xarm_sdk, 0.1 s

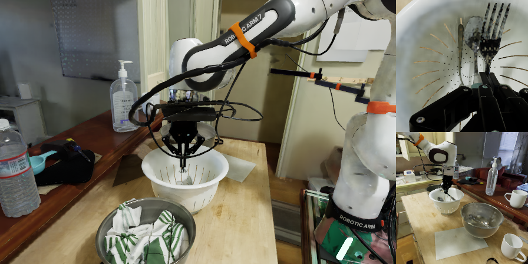R 479 100 165, -7 16 -98, 88 47 1, 7. Camera 221 636 511, 34 -86 -38, -92 -39 5
arm.set_servo_cartesian([478.7, 99.8, 164.5, 179.6, -9.9, 118.1])
arm.set_gripper_position(65)

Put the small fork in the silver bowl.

arm.set_servo_cartesian([481.9, 89.3, 206.0, 180.1, -8.2, 116.9])
arm.set_gripper_position(0)
